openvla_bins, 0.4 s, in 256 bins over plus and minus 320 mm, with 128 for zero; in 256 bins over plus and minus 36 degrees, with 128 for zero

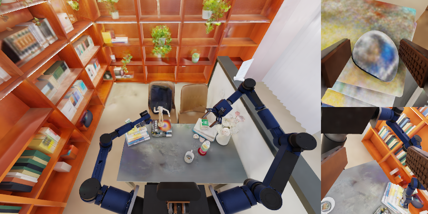R 295 97 792, -76 65 -8, -65 -76 -3, 68. L -218 186 1340, -37 20 91, 77 -49 42, 58. Camera 1256, -2 -66 -75

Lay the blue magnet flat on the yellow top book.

128 128 128 128 128 128 233 128 128 128 127 128 128 232
